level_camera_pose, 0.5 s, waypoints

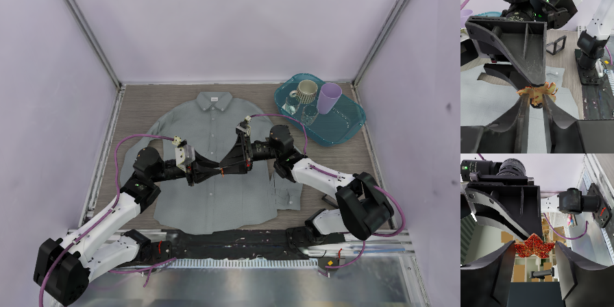R -36 724 346, -99 2 -11, 2 100 4, 45. L -56 716 337, 98 2 18, 18 -2 -98, 14. Camera 980, -2 88 47, 100 2 0
R491681337401502489502600504045 L486679334598502518518498402014

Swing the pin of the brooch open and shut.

R491681336401502489502600503020 L486678334598500517517499402014
